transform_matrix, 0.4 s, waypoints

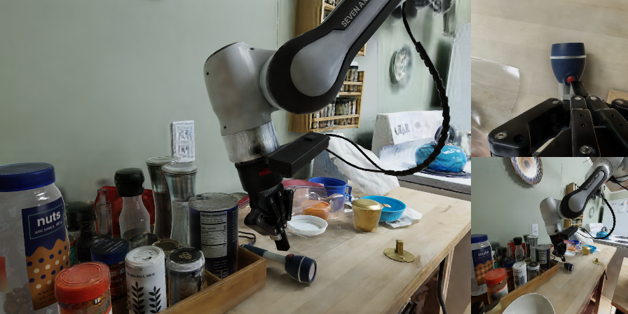R 376 358 65, -21 -22 -95, -18 97 -18, 0. Camera 51 755 324, 74 -65 -20, -66 -75 1
matrix: -0.960 -0.182 -0.212 0.376 -0.134 0.966 -0.222 0.358 0.245 -0.185 -0.952 0.065; gripper: 0.000

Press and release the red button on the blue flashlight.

matrix: -0.961 -0.183 -0.210 0.371 -0.135 0.965 -0.224 0.353 0.243 -0.187 -0.952 0.057
